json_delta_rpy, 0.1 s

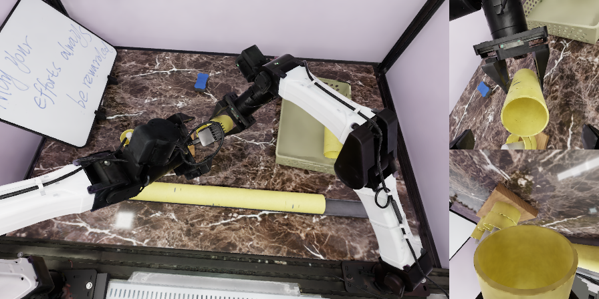R 381 2 115, -23 70 -67, -72 -59 -36, 51. L 305 46 188, 66 -52 -54, -75 -44 -49, 91. Camera 0 5 724, 45 -3 -89, -2 -100 2

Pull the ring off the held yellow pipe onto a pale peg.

{"right": {"grip": 0.11}, "left": {"position": {"x": 3.9, "y": -1.9, "z": -3.4}, "grip": 1.00}}
